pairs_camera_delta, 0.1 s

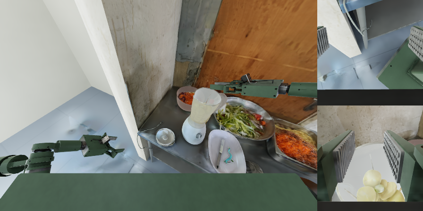R 279 -97 528, -60 -19 78, 78 -36 51, 33. L -237 236 657, 44 28 85, 64 57 -52, 85. Base. Head 0 48. Camera 804, 0 -68 -74

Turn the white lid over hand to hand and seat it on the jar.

R: position x=+0 y=+0 z=+0 rotation rx=+0.0 ry=-0.1 rz=+0.0 grip=+2 | L: position x=+0 y=+0 z=+0 | base forward=+0 left=+0 turn_left=+0.0 | head pan=+0.0 tilt=-0.1
